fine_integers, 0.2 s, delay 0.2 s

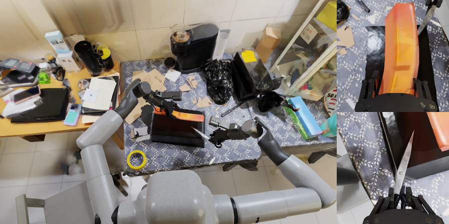R 353 -223 154, 18 53 -83, 92 -39 -4, 22. L 494 -48 193, -14 -65 -75, -98 20 1, 57. Camera 8 14 1187, 45 -2 -89, -6 -100 -1
35269,-22292,15430,-22634,-14828,-6542,2245,49440,-4796,19343,15912,-19436,5953,5731

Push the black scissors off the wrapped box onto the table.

34621,-32431,12780,-26833,-8568,-7914,0,38858,-3630,19416,16775,-18814,6311,1700
